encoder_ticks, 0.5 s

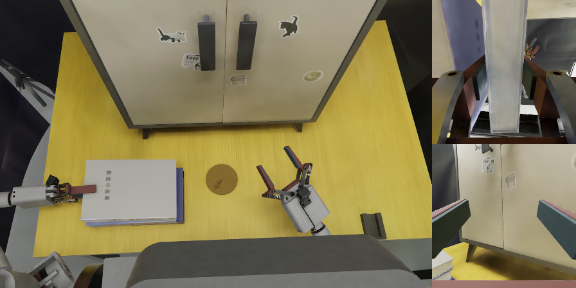R joints 69 -82 -102 -92 -24 -45 30, 342 -116 268, 78 51 36, 56 -83 -3, 77. L joints -89 -84 52 -77 -82 122 16, 313 359 115, 10 -99 -10, -1 -11 99, 35. Camera 50 29 1076, 38 -1 -93, -3 -100 0
2838,1115,891,997,1777,1535,2385,77,1037,1095,2638,1166,1110,3435,2233,35

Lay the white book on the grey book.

2838,1115,891,997,1777,1535,2385,78,1047,1080,2639,1100,1122,3432,2193,62
